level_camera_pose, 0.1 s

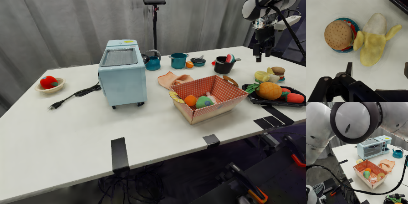R 608 273 691, 28 94 -21, -85 15 -51, 82. Camera 393, -2 63 78, 100 4 0
R652568423528594479415515449082

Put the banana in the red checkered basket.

R653571425527594478416513448082
